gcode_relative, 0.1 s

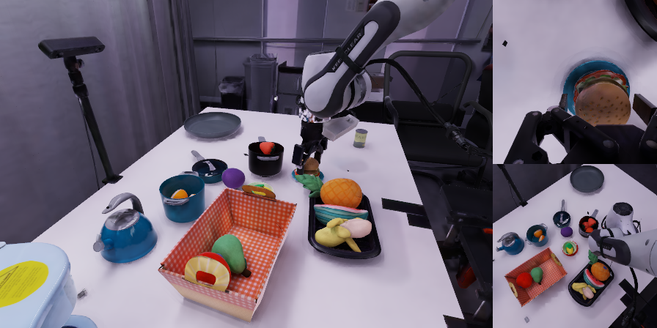R 554 -285 32, -1 0 -100, 45 89 0, 88. Camera 505 507 494, 26 -83 -50, -95 -30 -1

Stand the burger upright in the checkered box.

G91 G1 X-0.2 Y0.0 Z0.8 A0.0 B0.0 C0.0 S47.9
